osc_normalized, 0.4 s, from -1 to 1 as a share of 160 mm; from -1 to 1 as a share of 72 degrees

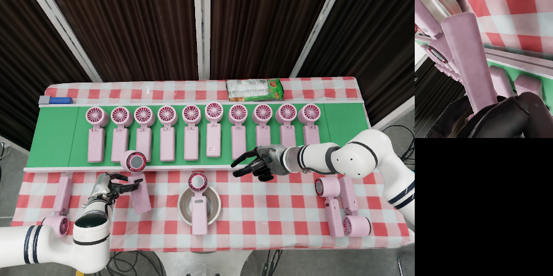R 389 -72 214, -6 100 -4, 53 0 -85, 64, tips -33 88 123, -47 140 135, -42 84 79, -49 82 58, -69 84 49. L 367 205 130, 53 -69 -49, 43 72 -55, 30, tips 15 97 113, 36 122 138, 40 86 94, 46 86 65, 62 90 52. Camera 209 -6 889, 37 1 -93, 3 -100 0

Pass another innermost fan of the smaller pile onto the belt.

[-0.278, 0.000, 0.075, 0.282, 0.331, -0.132, -0.34, 0.000, 0.000, 0.000, 0.000, 0.000, 0.000, 0.000, 0.000, 0.000, 0.000, 0.000, 0.000, 0.000, 0.000, 0.000, 0.045, -0.547, 0.242, -0.416, -0.064, 0.016, 0.86, 0.000, 0.000, 0.000, 0.000, 0.000, 0.000, 0.000, 0.000, 0.000, 0.000, 0.000, 0.000, 0.000, 0.000, 0.000]
